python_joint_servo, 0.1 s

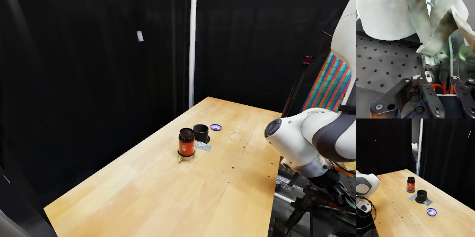R joints -2 23 26 -154 0 124 13, 113 119 20, -77 -19 -61, -24 97 0, 28. Camera 359 656 478, 56 -66 -50, -77 -64 -1
arm.servo_j([-0.031, 0.405, 0.462, -2.681, 0.005, 2.159, 0.224])
arm.gripper.move(0.028)

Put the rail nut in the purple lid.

arm.servo_j([-0.028, 0.405, 0.450, -2.698, -0.015, 2.183, 0.226])
